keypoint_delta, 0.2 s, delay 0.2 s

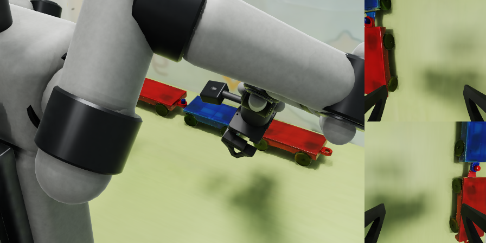R 128 673 868, -11 91 40, 47 -30 83, 89. L -158 676 1035, 37 92 12, -49 30 -82, 89. Camera 792, 0 59 81, 100 0 0

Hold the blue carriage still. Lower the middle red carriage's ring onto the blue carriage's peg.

R500499499495501497500499505 L501498500497501497501498505
